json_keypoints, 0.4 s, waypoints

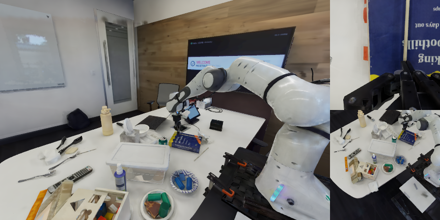R 650 -297 75, -17 -6 -98, -33 94 0, 2. Camera 85 557 621, 61 -72 -32, -76 -65 3
{"arm": {"points": [669.6, -289.6, 193.1, 653.5, -307.7, 75.0, 646.0, -286.5, 74.9]}}

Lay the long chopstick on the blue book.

{"arm": {"points": [675.9, -285.5, 181.6, 659.9, -301.8, 63.3, 652.8, -283.1, 63.4]}}
